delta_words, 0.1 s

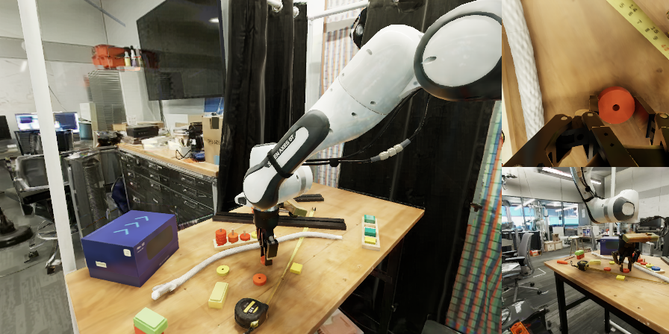R 32 456 654, 0 100 0, 25 0 -97, 35. Camera 470, -1 25 97, 100 3 0

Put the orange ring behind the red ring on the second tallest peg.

R right 1 up 2 near 1 tipaway 0 close 14
